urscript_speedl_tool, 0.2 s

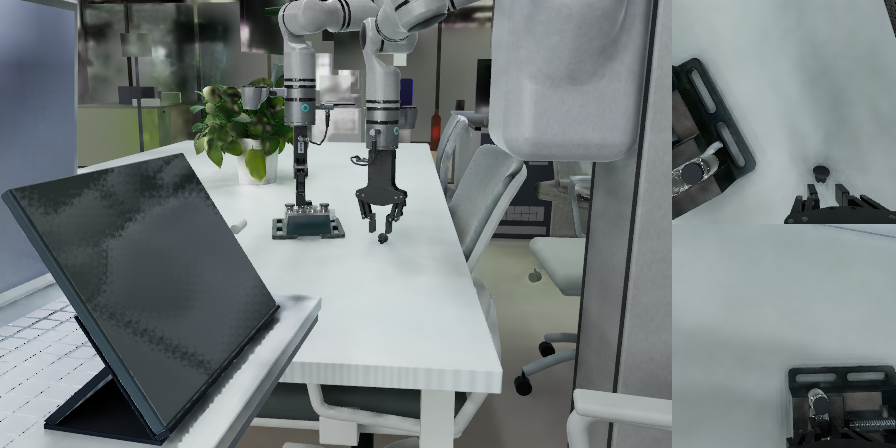R -66 211 1168, -1 100 0, -8 0 100, 18. L 79 245 1095, 0 100 0, 93 0 -38, 25. Camera 283, 0 22 98, 100 0 0

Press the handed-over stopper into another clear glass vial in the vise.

speedl(in_tool([0.002, 0.000, 0.022, 0.00, 0.00, 0.00]), a=5) # right
rq_move(213) # right
speedl(in_tool([0.000, 0.000, 0.000, 0.00, 0.00, 0.00]), a=5) # left
rq_move(153) # left
